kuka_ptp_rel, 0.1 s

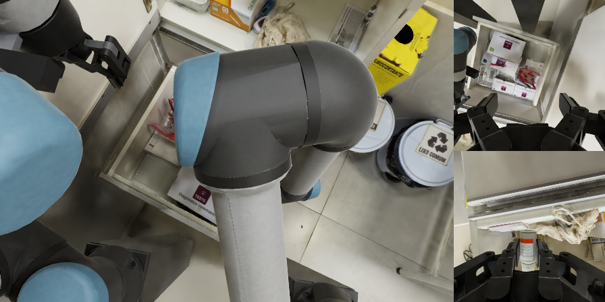R joints -160 -35 134 -255 -129 205, 483 -85 49, 88 -36 -31, 42 89 15, 21. L joints -204 -117 113 -86 -90 157, 327 229 341, 0 0 -100, 2 100 0, 79. Camera 151 2 758, 23 4 -97, 17 -99 0

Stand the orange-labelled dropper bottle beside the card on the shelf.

R: PTP_REL {A1 -2.00, A2 1.78, A3 -2.18, A4 -2.34, A5 3.16, A6 -3.92}
R: GRIP(0.0)
L: GRIP(79.8)
